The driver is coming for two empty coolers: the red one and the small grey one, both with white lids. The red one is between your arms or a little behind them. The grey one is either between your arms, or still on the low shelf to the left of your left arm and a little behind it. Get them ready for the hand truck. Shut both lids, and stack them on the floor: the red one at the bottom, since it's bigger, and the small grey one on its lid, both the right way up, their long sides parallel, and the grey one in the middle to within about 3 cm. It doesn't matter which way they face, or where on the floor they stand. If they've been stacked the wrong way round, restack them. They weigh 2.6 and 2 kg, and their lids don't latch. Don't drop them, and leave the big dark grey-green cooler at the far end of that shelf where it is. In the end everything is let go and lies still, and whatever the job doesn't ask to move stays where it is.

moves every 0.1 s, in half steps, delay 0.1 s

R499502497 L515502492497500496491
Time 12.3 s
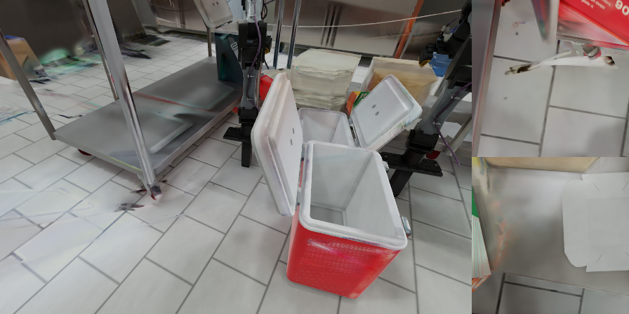C538 R701578496513589544596501470094 L522578546514588544596500470093

R496502494 L530502483494502493491
R493504490 L556504466490502489494
R491502487 L570506454487502485500
R492498485 L564506448484500486500
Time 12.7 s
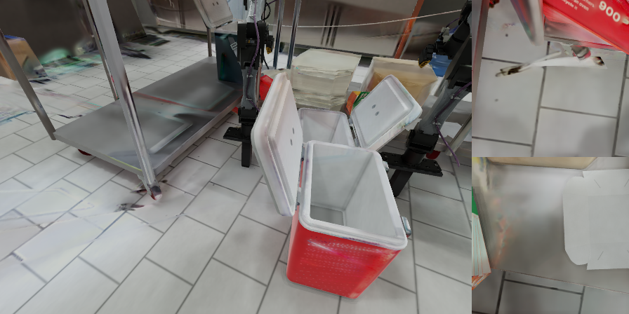C538 R701579496512589543595501470094 L527578545517589543595497468084

R490494484 L561508440481496484500
R489496481505498498500 L562506434479496484500
R487498481 L572506428478496481500
R491496487 L548506441483496485500
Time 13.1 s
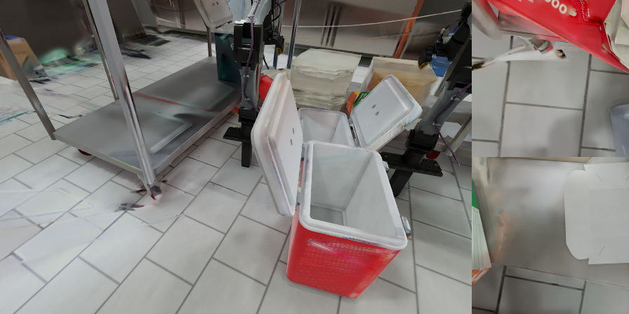C538 R700580493512590543595501470094 L539578539524589538593489465084

R490496489506496496500 L547506438481494484500
R489498486506496496500 L554506437479496484500
R486500482504496497500 L572504426475500482500
R490494489506496496500 L550504440478498485500
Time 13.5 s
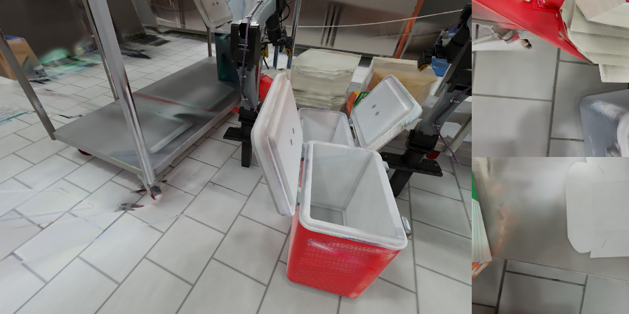C538 R699581491512590543595501470094 L549579532530590532592482465084

R489496486506496496500 L548504441478496485500
R486502482504496495500 L551504438476496484500
R485504480506496496500 L567504428475500482500
R489498486506496496500 L549504443480498486500
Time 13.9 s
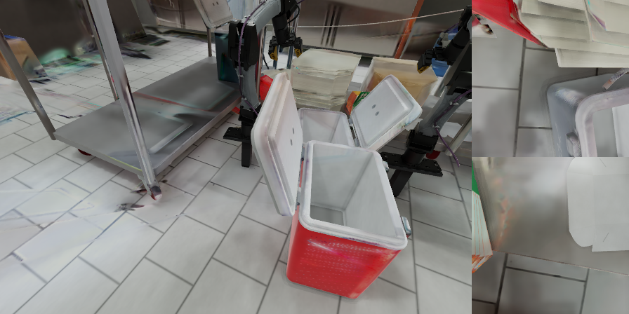C538 R698582489512589543595501470094 L557579526535590527590475466084

R488500488506494496500 L551502449481496484500
R487502485506494496500 L560498448482498483500
R483508479504494495500 L575496440479500479500
R487502485506494496500 L558496457483498483500
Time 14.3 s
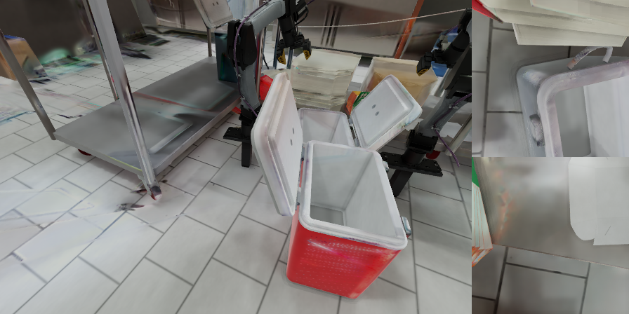C538 R696584485513589543596501471094 L566580517541589518588466466084

R486500487506494496500 L559498459482498483500
R486504487506494496500 L567500456482498483500
R483510483506494496500 L581502445478500481500
R486504487506494496500 L563500459481500484500
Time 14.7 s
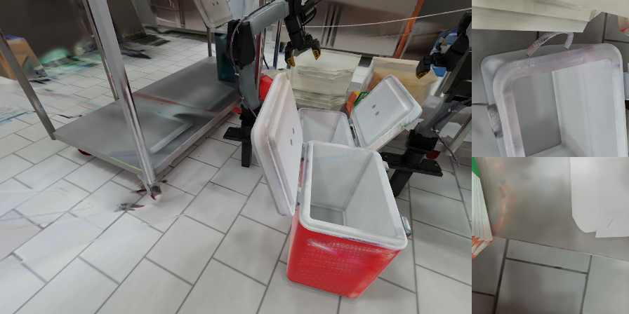C538 R694586482513589544596500471094 L575579510547587512585458468084

R487502490506492496500 L565498460481498484500
R486504491506492496500 L570498455481498484500
R485510489504492497500 L584496440480502482500
R486504491505494498500 L562498456483500485500
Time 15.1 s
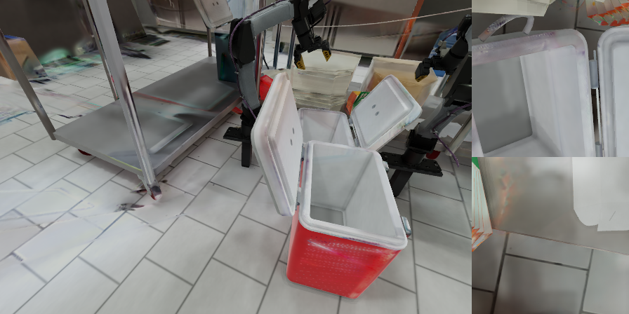C538 R692588480513589544596500472094 L584579503553585506582451470084

R488502492506494496500 L563496459483498485500
R488506492506492496500 L568496454481498484500
R485508491506492496500 L581496441480502482500
R489504495505492498500 L563496455483502485500
